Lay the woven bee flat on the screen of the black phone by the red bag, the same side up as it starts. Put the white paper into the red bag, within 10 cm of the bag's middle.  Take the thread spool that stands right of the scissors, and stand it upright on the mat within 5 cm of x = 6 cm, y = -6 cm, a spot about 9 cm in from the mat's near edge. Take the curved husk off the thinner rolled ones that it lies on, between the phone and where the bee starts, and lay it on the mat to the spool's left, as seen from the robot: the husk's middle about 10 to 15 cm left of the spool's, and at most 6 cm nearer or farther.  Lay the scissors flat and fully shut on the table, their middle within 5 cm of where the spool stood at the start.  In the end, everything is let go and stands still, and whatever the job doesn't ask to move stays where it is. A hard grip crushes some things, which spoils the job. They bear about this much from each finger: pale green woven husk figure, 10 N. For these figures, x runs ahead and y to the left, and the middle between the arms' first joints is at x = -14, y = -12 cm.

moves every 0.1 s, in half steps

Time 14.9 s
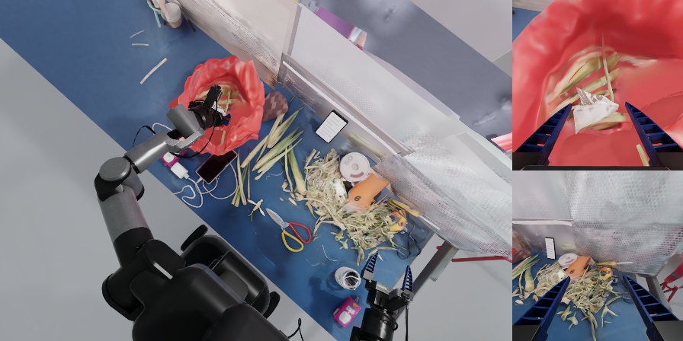C582 R615751211541528587590502457103e531741115 L468796351524585547590500456101e413712271

hold
hold
hold
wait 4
L503492498e500498500
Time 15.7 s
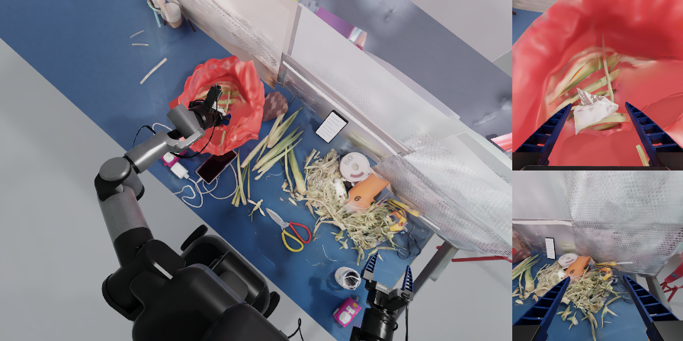C582 R615751211541528587590502457103e531741115 L468796351524585547590500456101e413712271

L518470494497500500500e498496501
L534436491498500497500e497492502
L545404490498500494500e495488504
L540384486e494486505
